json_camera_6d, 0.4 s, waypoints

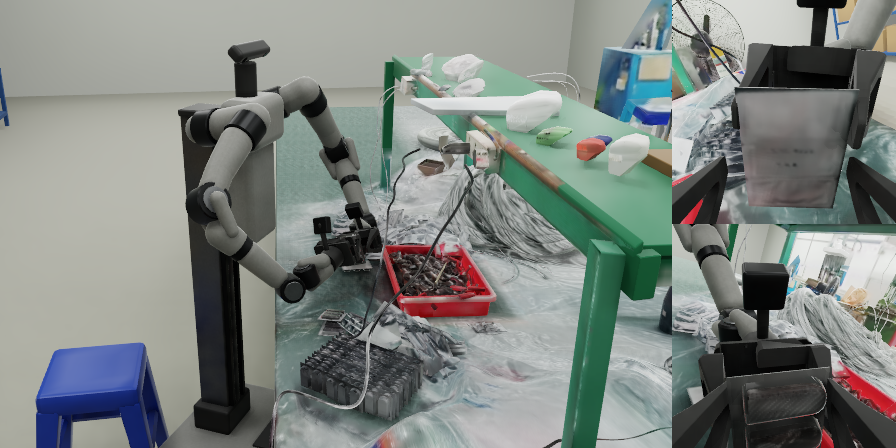R 33 43 1864, 43 -43 79, 84 -13 -53, 57. L 49 72 1880, -26 30 -92, -93 17 32, 75. Camera 840, 0 -94 -34
{"right": {"position": [0.033, 0.043, 1.864], "rotation": [-0.329, -0.894, -0.304, 0.839, -0.129, -0.529], "gripper": 0.057}, "left": {"position": [0.049, 0.072, 1.880], "rotation": [-0.253, -0.939, -0.234, -0.931, 0.171, 0.322], "gripper": 0.075}}

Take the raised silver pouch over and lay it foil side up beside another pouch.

{"right": {"position": [0.033, 0.043, 1.864], "rotation": [-0.332, -0.894, -0.302, 0.838, -0.132, -0.529], "gripper": 0.052}, "left": {"position": [0.047, 0.073, 1.874], "rotation": [-0.256, -0.937, -0.239, -0.930, 0.172, 0.323], "gripper": 0.066}}
